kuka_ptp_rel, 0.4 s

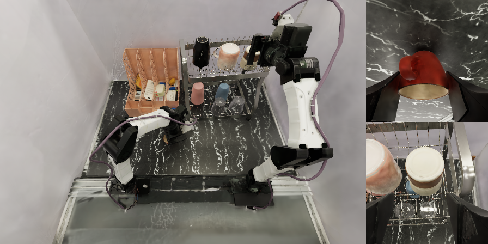R joints 2 92 120 -48 0 3, 433 -286 434, 94 4 -34, 3 -100 -3, 80. L joints -41 107 73 -53 1 28, 247 106 43, 5 -6 -100, -94 -34 -3, 63. Camera -125 11 849, 51 2 -86, 0 -100 -3

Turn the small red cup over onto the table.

R: PTP_REL {A1 -0.31, A2 0.37, A3 0.36, A4 -0.10, A5 -0.55, A6 -0.24}
R: GRIP(80.4)
L: PTP_REL {A1 -0.04, A2 -0.11, A3 -0.43, A4 0.56, A5 -0.05, A6 -0.03}
L: GRIP(22.1)
